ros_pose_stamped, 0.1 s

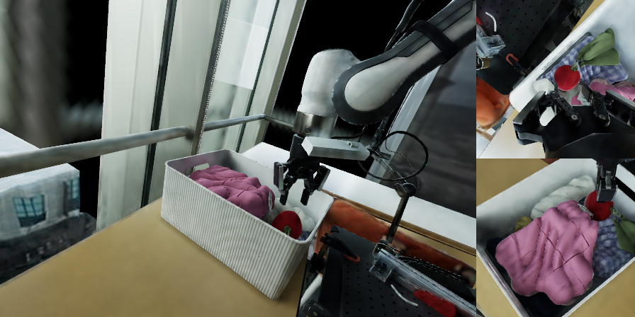R 470 -23 152, -10 0 -100, 71 70 -7, 55. Camera 400 523 405, 39 -86 -33, -84 -48 25
pose: {position: {x: 0.4696, y: -0.0228, z: 0.1519}, orientation: {x: -0.386, y: -0.921, z: 0.019, w: 0.045}}
gripper: {position: 0.0555}

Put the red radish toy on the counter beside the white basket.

pose: {position: {x: 0.4704, y: -0.0184, z: 0.1269}, orientation: {x: -0.389, y: -0.920, z: 0.014, w: 0.048}}
gripper: {position: 0.0884}
